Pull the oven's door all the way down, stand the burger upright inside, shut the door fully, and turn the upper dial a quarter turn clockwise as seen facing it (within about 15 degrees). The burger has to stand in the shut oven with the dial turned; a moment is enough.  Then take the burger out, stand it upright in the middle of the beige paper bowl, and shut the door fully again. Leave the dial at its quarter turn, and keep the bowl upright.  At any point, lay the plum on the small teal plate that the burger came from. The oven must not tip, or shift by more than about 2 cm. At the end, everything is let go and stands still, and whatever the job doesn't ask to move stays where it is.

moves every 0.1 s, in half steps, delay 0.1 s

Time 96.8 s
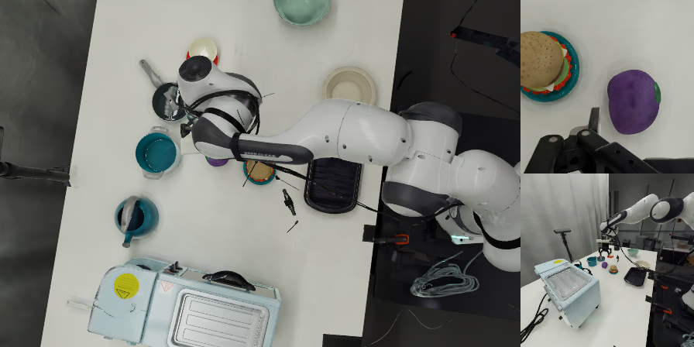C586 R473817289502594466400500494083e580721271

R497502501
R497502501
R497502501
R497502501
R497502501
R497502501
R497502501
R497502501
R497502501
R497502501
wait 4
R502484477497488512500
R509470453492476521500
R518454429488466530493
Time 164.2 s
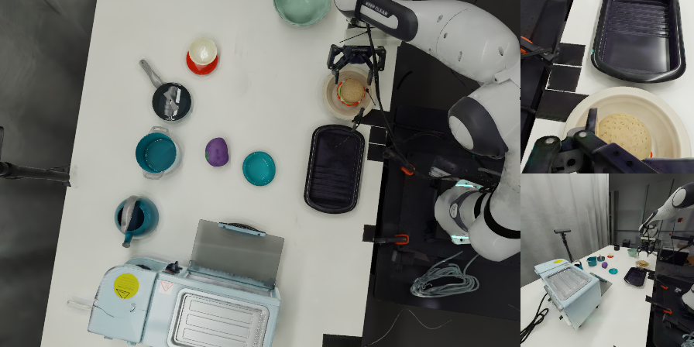C586 R567816329496564424400496502086e614703294

R524488487500502491500
R520486490499500493500
R514486493
R507490494
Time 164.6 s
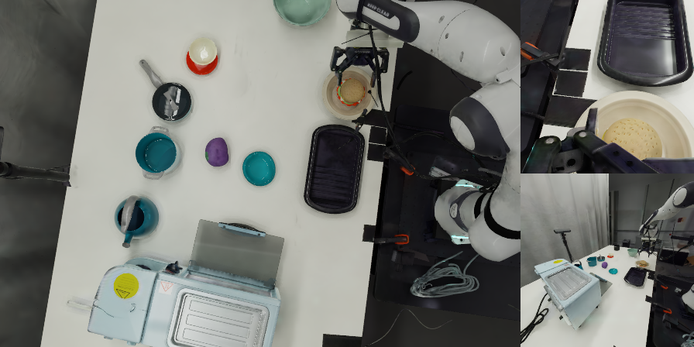C586 R570815328497564423400499503086e614702293

R504496497
hold
hold
R497504501
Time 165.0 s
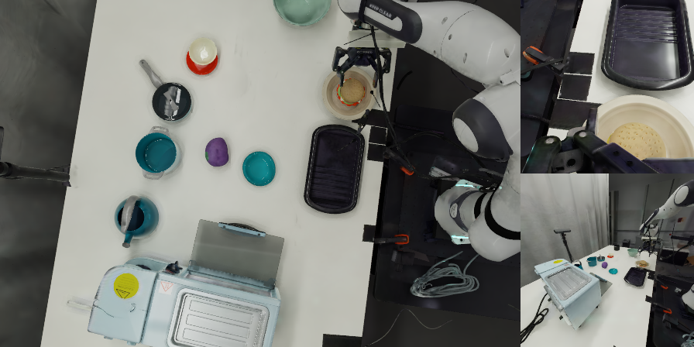C586 R570814327498564423400500503086e615701292

R499504502
R498504504
R498504504
R498504504
R498504504
R498504504
R498504504
R498504504
R498504504
R498504504
R498502504
R498502504
R497500505
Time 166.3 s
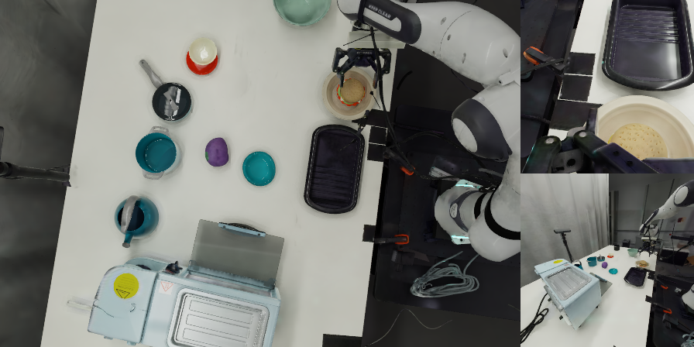C586 R570814327498564423400501503086e615701292

R498500504
hold
hold
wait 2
R483502474500502500489
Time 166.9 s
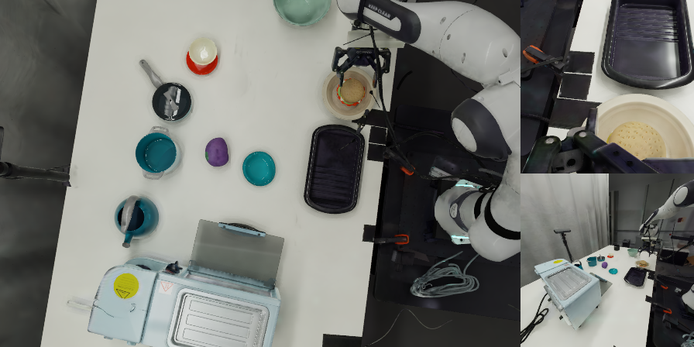C586 R570814327498564423400500503086e614701292

R469502448500504500489
R453504425500506500491
R445504406500510500489
R443498396502512501489
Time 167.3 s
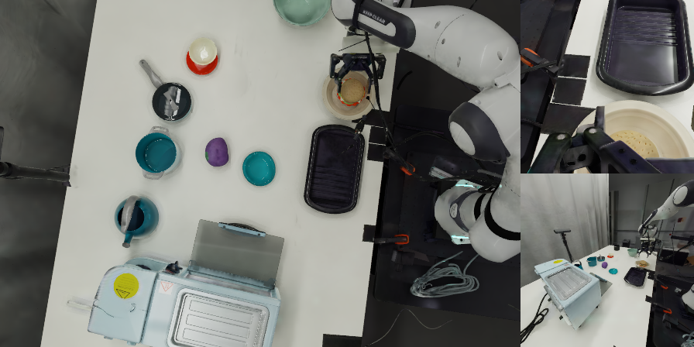C586 R565816321499564423400501502074e613700290

R445492395502514501489
R450488395502514501485
R452488396502516501489
R453488397502516501491
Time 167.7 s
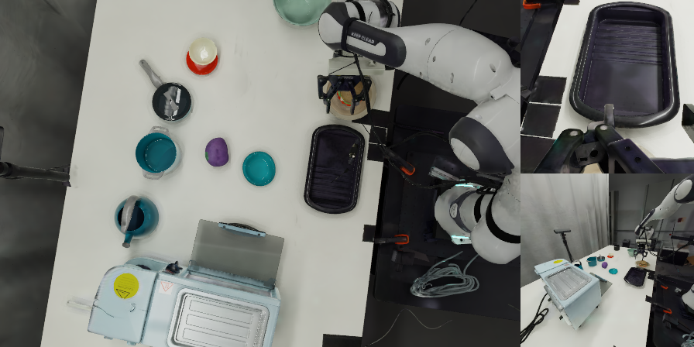C586 R557818308497564423400500504053e611698285

R453490397502516501489
R453490397502516501489
R455490397501516498489
R457490398501516498484
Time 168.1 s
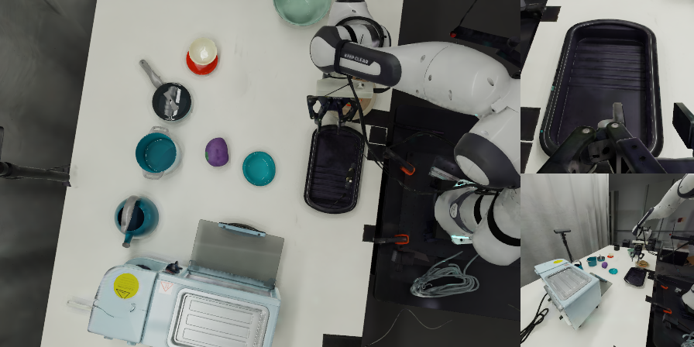C586 R549818295494564423400500508041e611695280

R456490400501516498489
R458492401501516498492
R458492401503516499489
R458492401503516499489
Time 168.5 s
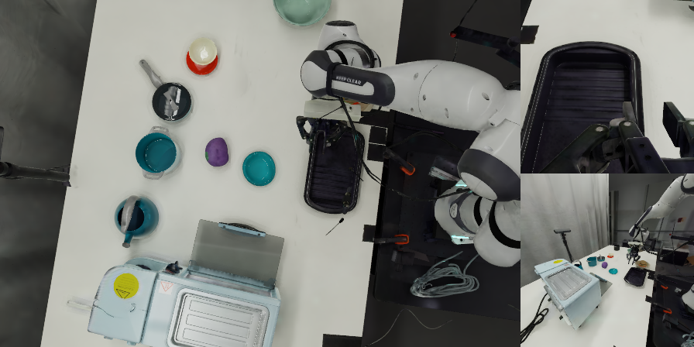C586 R541819282491564423401500511028e610693275

R460492402501516498491
R460492402501516498489
R461492404501516498489
R462494407501516498491
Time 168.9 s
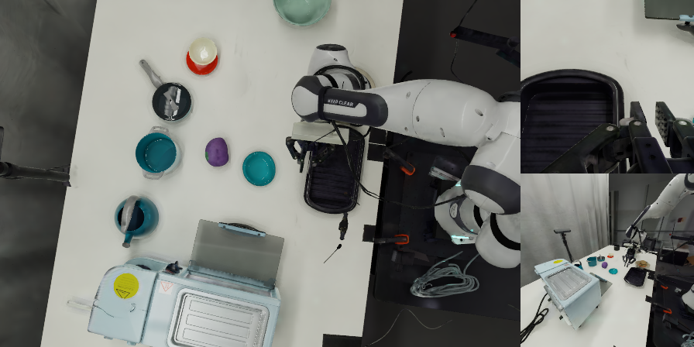C586 R533820269488564424401500515008e609691271

R464500408501514498492
R463506410501514498492
R465512411502514496494
R465524415502512496500
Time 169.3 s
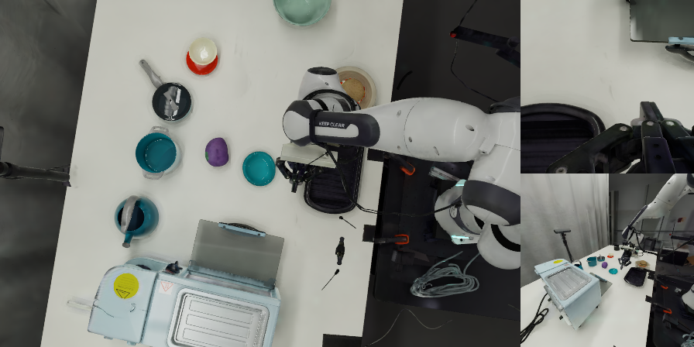C586 R526821256486564424402499518000e606691267

R467536419502510496500
R468548423500508496500
R473560426500508496500
R474568428497508496500
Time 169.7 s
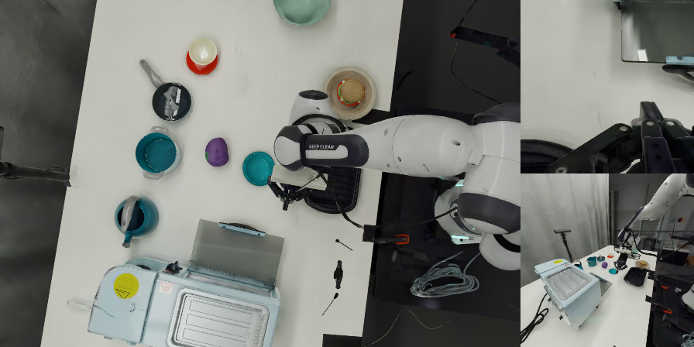C586 R521827245485565425402499519000e602693265

R472570432499508497500
R473566434498506499500
R474562437
R478544443
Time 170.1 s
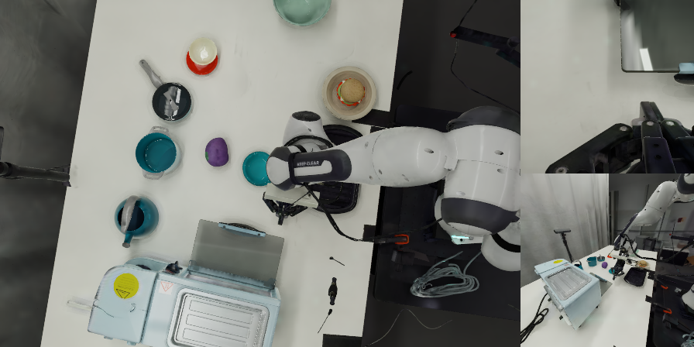C586 R518837235486565425402501520000e596698264

R480530449
R483512452
R484500455499506502500
R487462465501506503500
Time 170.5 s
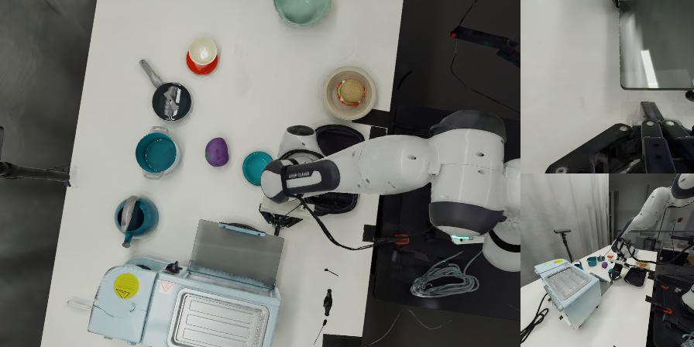C586 R516840228486564425402502520000e593701263

R492428474
R494390471502506501500
R496358461500506500500
R502348435
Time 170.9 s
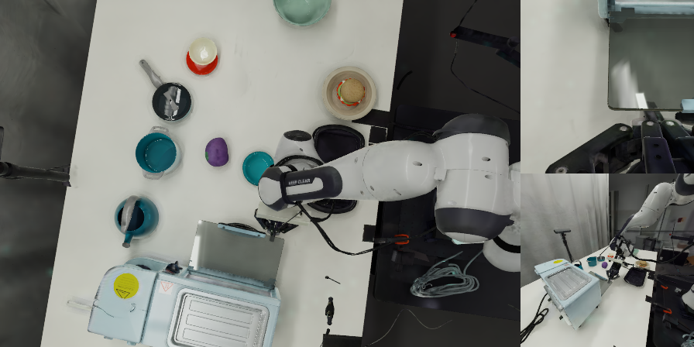C586 R511831224483564425402499521000e596697260

R509352414
R508380407502504496500
R508408407503504495500
R510434417501506494500
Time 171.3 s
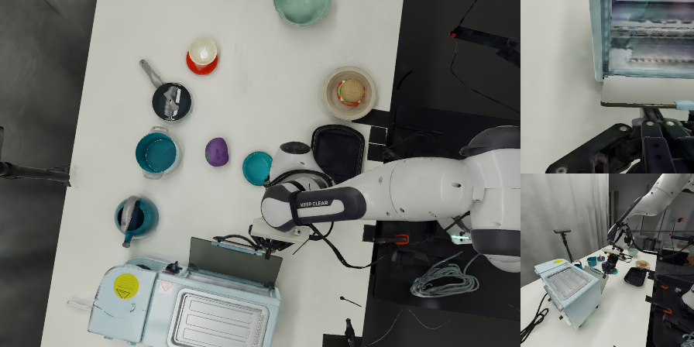C586 R508812211484564424402498519000e604690254

R511460430501508494500
R508476444502508496500
R508484460502508496500
R505488465502510496500
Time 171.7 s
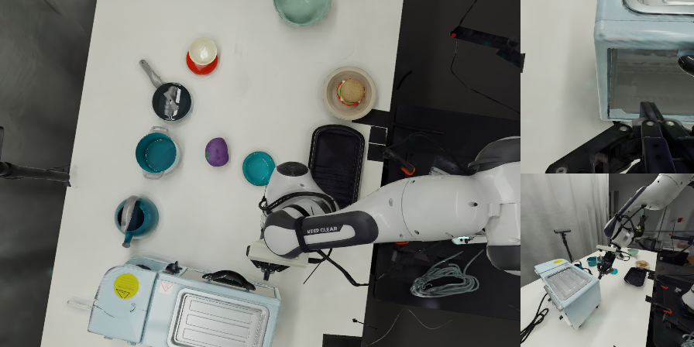C586 R508807202485564425402499518000e607688250

R504488469500510496500
R502488472500510496500
R501490474499508497500
R501490478501508498500
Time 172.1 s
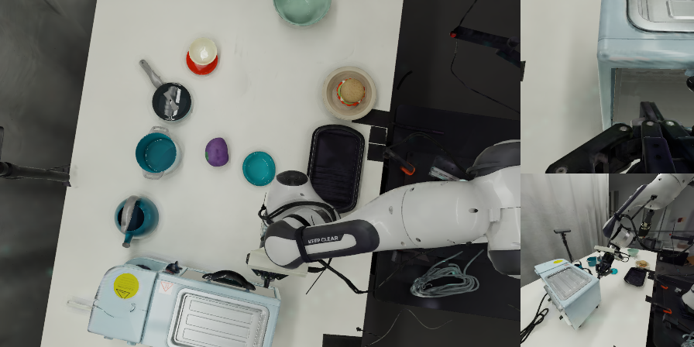C586 R508807197485564425402499519000e607688248

R501490478501508498500
R499492478499508497500
R499492478499508497500
R500492482499508497500
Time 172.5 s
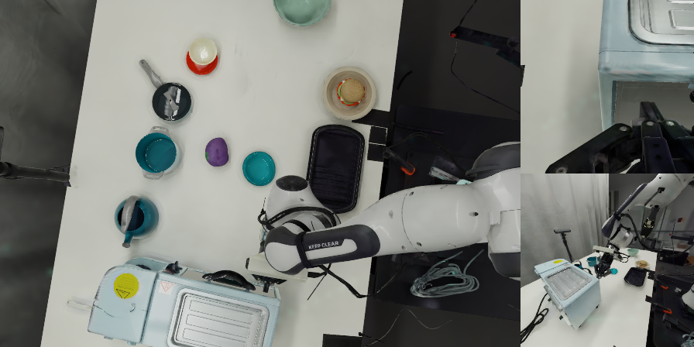C586 R508806195485564425402499518000e607687248

R500494487500510496500
R501494487500508496500
R501494487499508497500
R501494487499508497500
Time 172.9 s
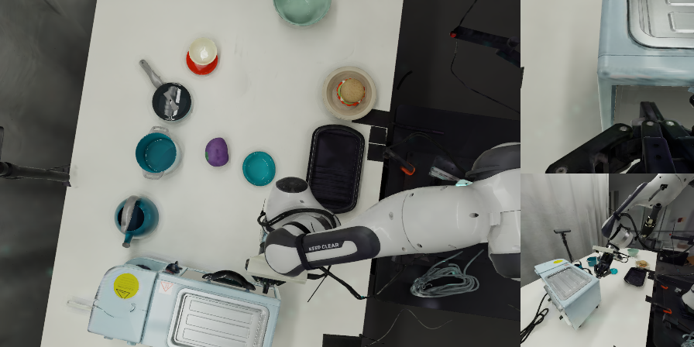C586 R507806195485564425402499519000e607687248

R501494487499508497500
R503494488499506497500
R506494487
R506494487
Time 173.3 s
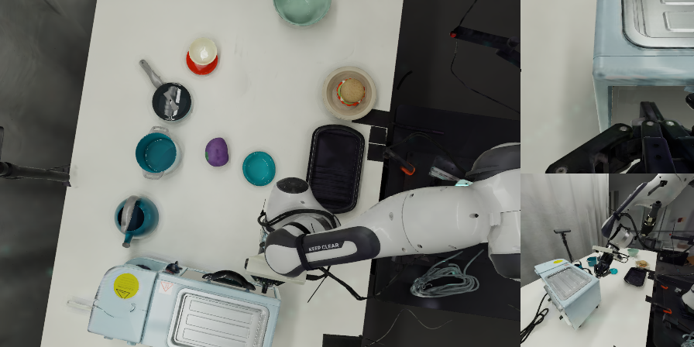C586 R507807195484565425402500521000e607687247

R508494488
R508494488
R514492518503500499519
R520492547505498498519
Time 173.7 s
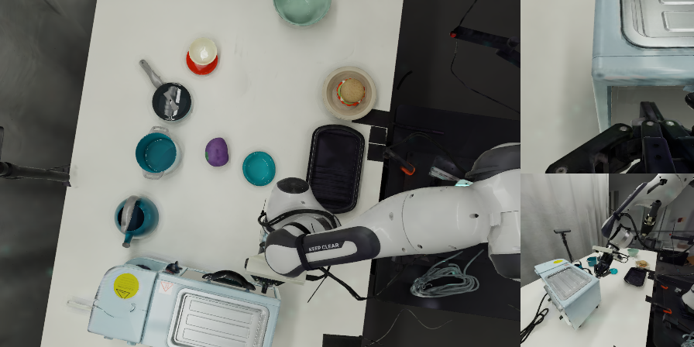C586 R507807195483565426402500522003e607687248

R528492573507496499517
R526496600512494499522
R525498616512492497514
R523500617513490495513
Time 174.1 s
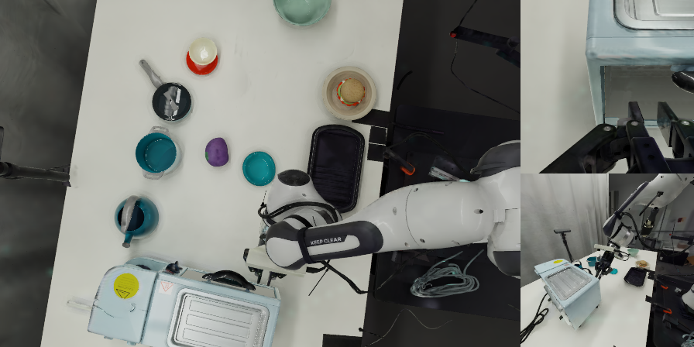C586 R506806203483567428402498522025e608687249

R511502613513488495511
R498504607516488494507
R486506601516488494505
R478510600514488493507
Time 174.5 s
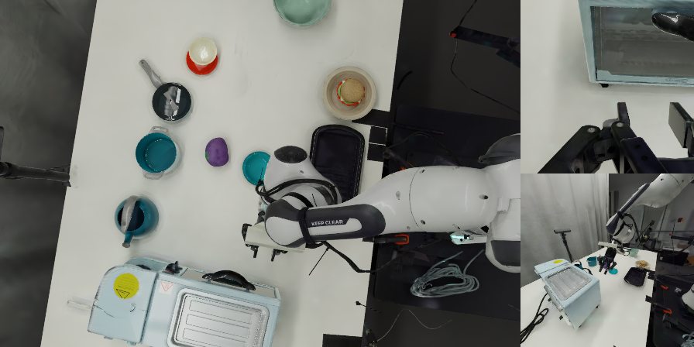C586 R506806218485572432402497518040e609687252

R471516599512488493507
R470522603512488493505
R466526606512488493507
R468526606512488493507
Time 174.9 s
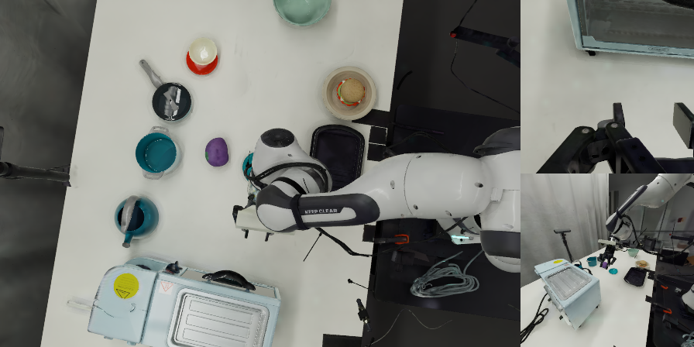C586 R500806232488578438401496514047e605689255

R468526606512488493507
R468524606512488493506
R468524606515488492506
R468524606515488492505
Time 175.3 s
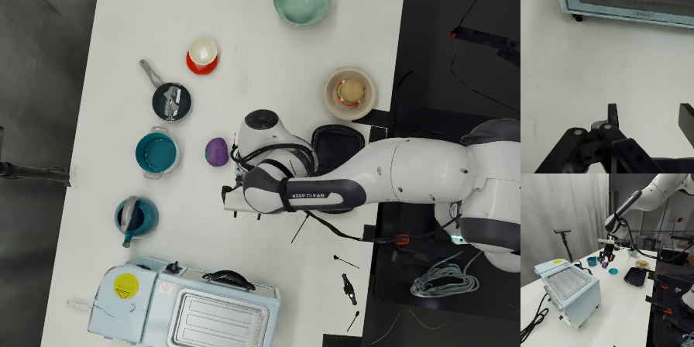C586 R494808246491582443401495509061e600693259

R468524606515488492507
R469526609515488492507
R470526612513488491507
R470528612513488491507
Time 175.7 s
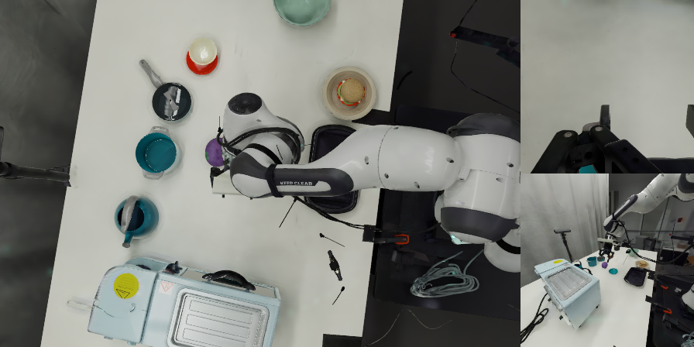C586 R488809258493586449400495505068e595698262

R469528614516488490507
R471528614516488490505
R469528614516488490507
R471528614516488490507
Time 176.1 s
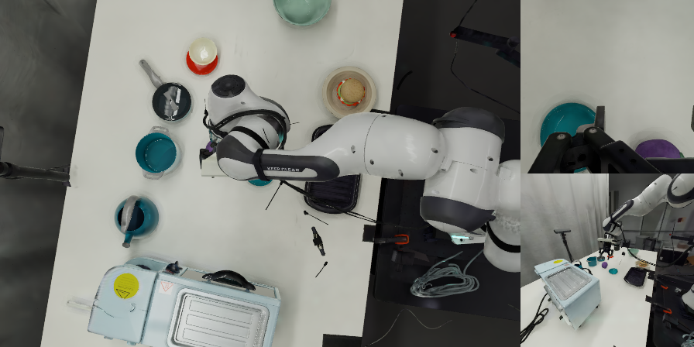C586 R482811272496589454400495500076e590705266

R473528611516488490506
R483526589513490491500
R487524580511492492507
R492522574511492492507
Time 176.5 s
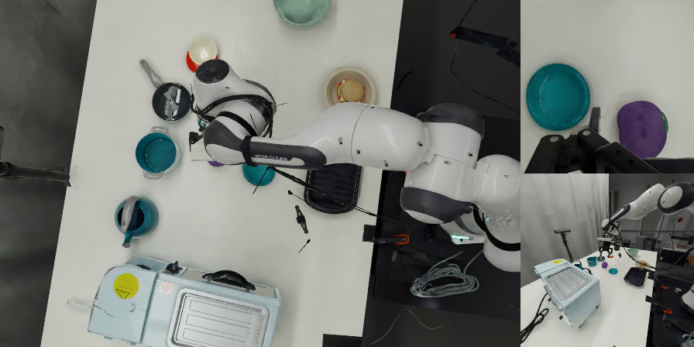C586 R477812281498591459400496497083e585712269

R496520571511492492505
R500520566511492492500
R503520561509492491500
R507520556509494491500
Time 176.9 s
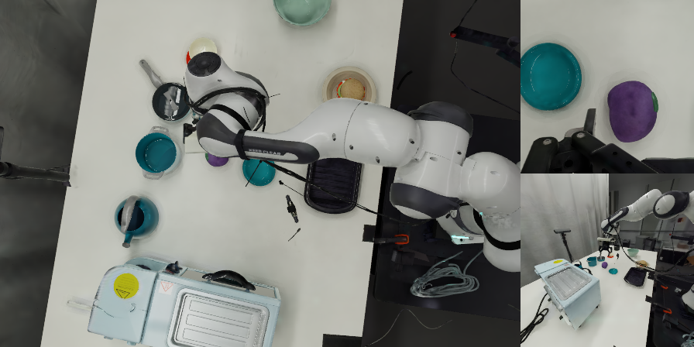C586 R474813288498592462400496495088e582717271

R509518553509494491500
R511518552508494493500
R512518550508494493500
R513516548509494491500
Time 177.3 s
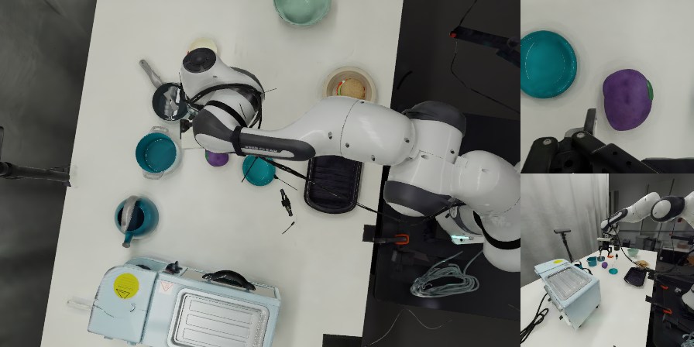C586 R472813291498593463400496495088e581720272

R517516543507494490500
R517516539506494492500
R519516535506494492500
R522516533504496491500
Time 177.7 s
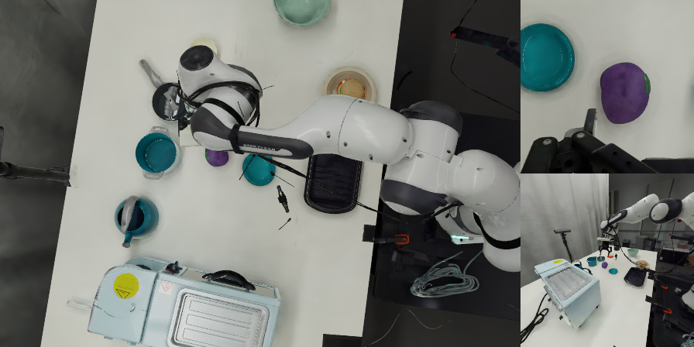C586 R471813292499593464400496494088e580722272

R524516533504496491500
R525514532504496491500
R518512528505496494500
R509508518
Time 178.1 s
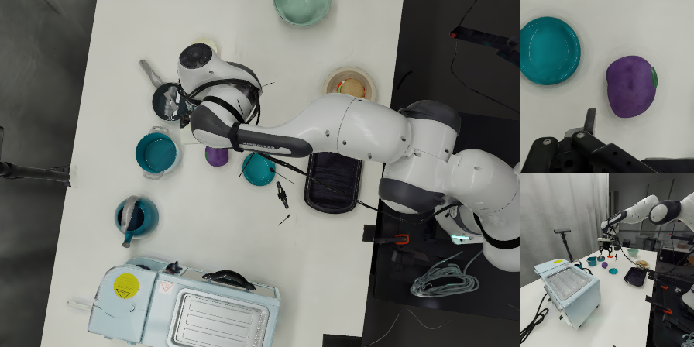C586 R473815295502594465400499493088e579723273

R504504506
hold
hold
hold
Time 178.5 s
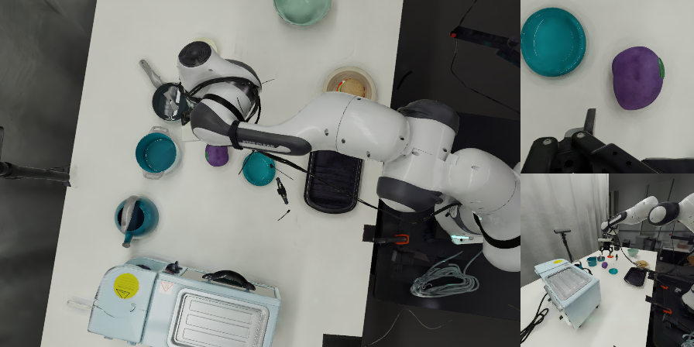C586 R474816297503594466400501493088e579724273

hold
hold
hold
hold
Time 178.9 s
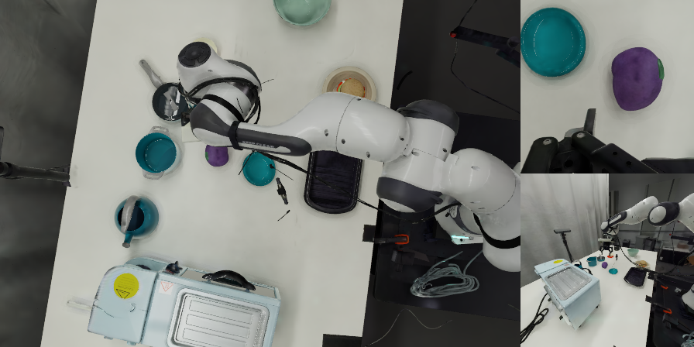C586 R474815296503594466400501492088e579725273

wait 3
R501528489
R501556478
R498580471
R496596465
R497602463
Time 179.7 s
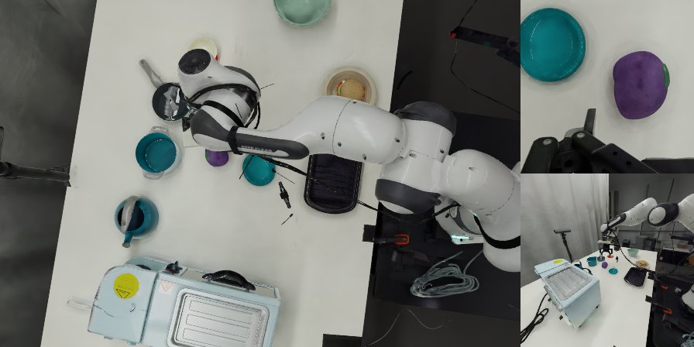C586 R474822293504594466400501491088e578726272

R498596466
R498576471
R498558477
R497540483496504505500
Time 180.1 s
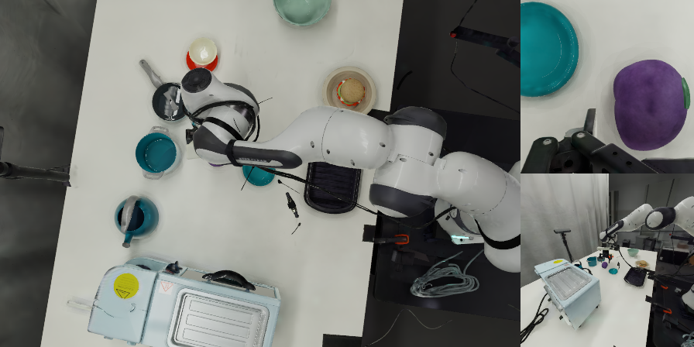C586 R474836289506594468400502490088e576730271

R496528485496504505500
R494518489496504505500
R494510489496504505500
R493506488496504505460
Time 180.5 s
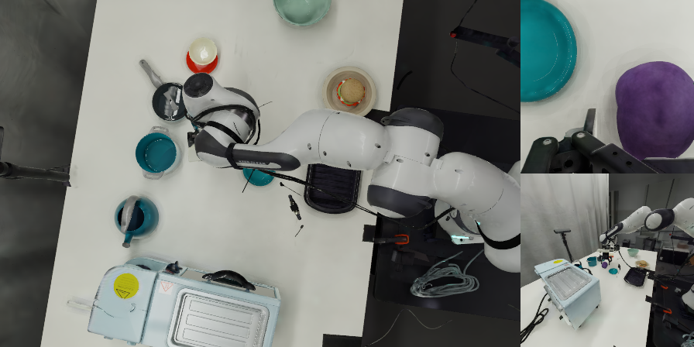C586 R475840288506594468401503490088e575731270

R493504488496504505460
R493504488496504505460
R492504489496504505460
R494502489496504505469
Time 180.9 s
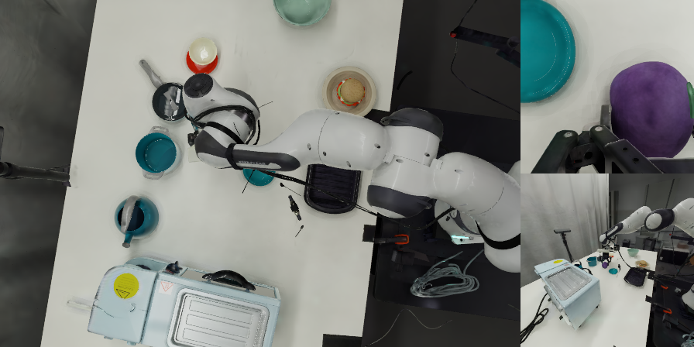C586 R474840288505594468400502491059e575731270

R497502492496502503478
R499500493496500503487
R502500496497500501495
R507462499
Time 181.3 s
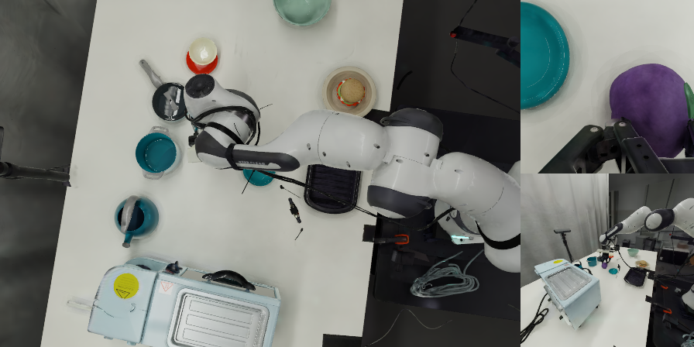C586 R474841287503594466400501492037e575731270

R512426499
R525408494
R541400488
R542424486
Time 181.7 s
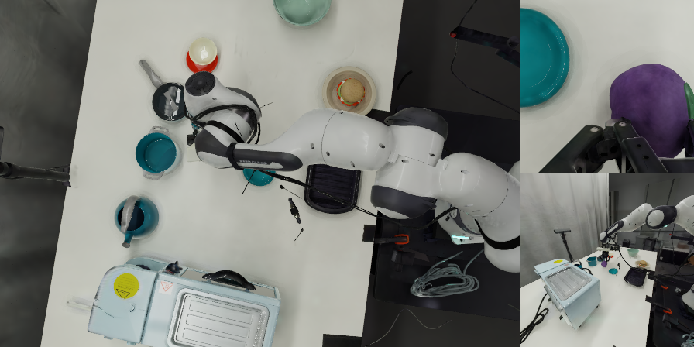C586 R473833287501594467400498492037e577726270

R538452489
R529476494
R524490496
R516492499
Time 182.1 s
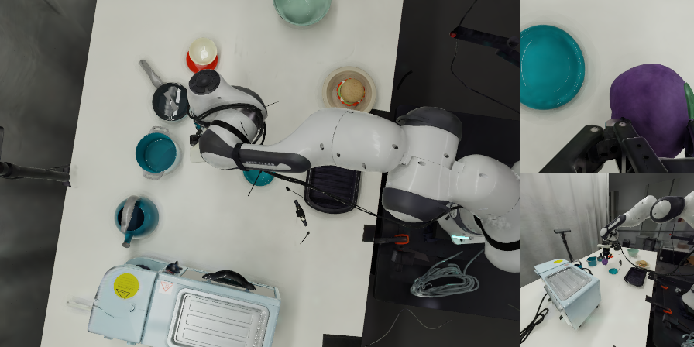C586 R476828286502594467400499492037e580720269

R511490501
R506488501
R502490501
R500494500
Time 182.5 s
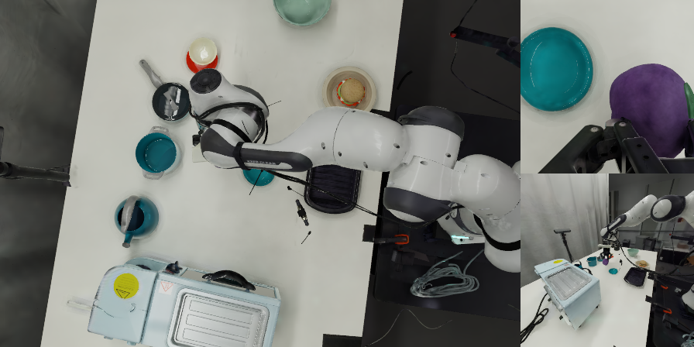C586 R478827286503594466400500492037e580719269

hold
hold
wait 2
R527502490
R555502482
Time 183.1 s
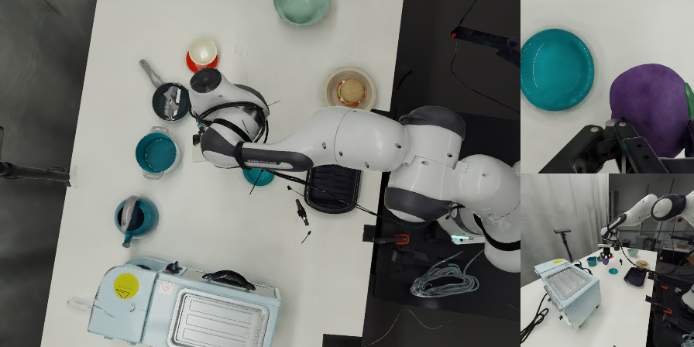C586 R479827285504594465400501492037e581717269

R572500474
R584494471
R592492468
R592490468
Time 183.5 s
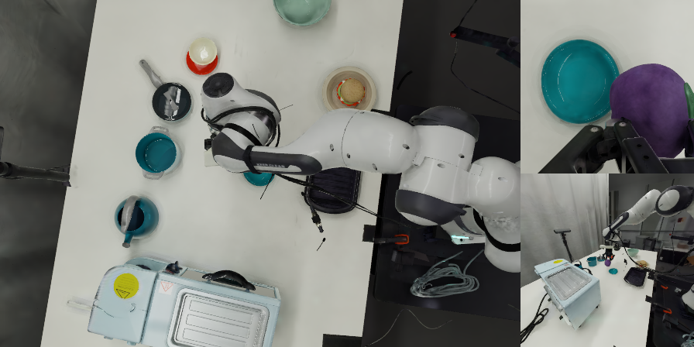C586 R489828281505593465400502492037e585710267

R586506472504500506500
R578520475504500506500
R555540482504500506500
R534552489
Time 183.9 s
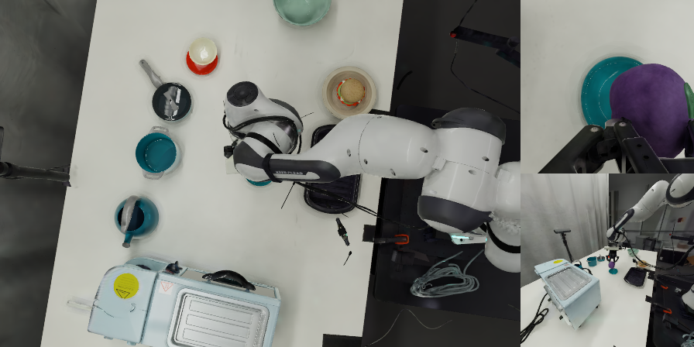C586 R502830277505593465400502492037e591703265

R513548495
R500542500
R489534504
R482530505
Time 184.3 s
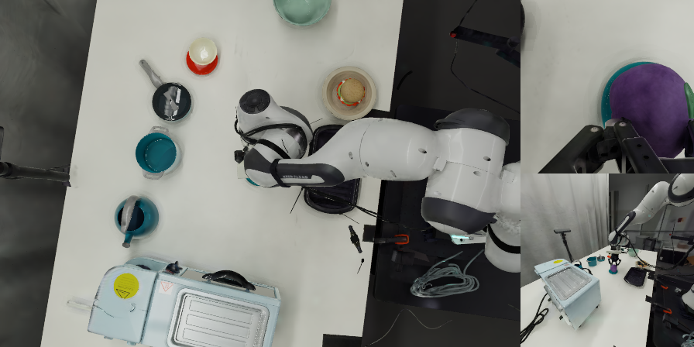C586 R506836276505594465400502492037e592702264

R480524506
R480518506
R480514506502500505540
R480510506502500505540
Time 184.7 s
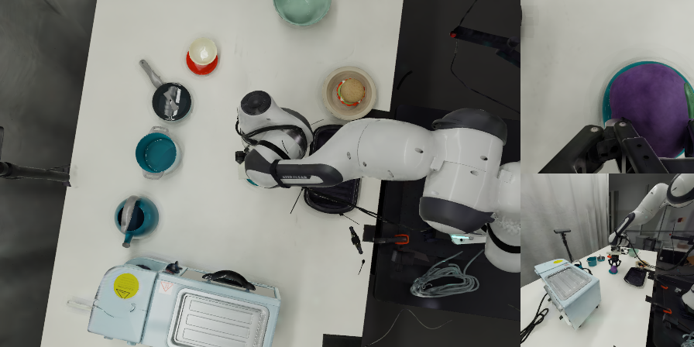C586 R506837276505594465400502492039e591703264

R480510506502500505540
R480510506502500505535
R482510505501500503527
R485508504501500503518
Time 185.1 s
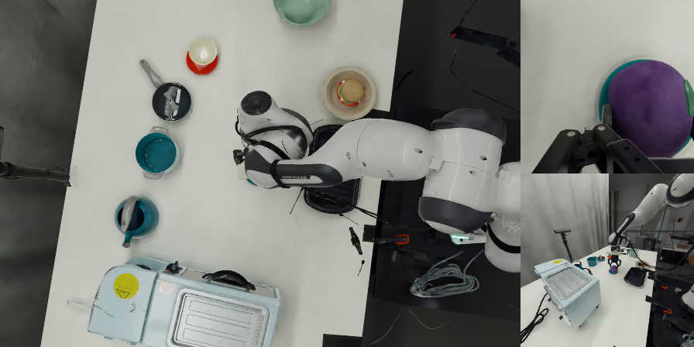C586 R505838276503594466400501492072e591703265

R488504503500500500510
R490502502
R493464514
R496424527
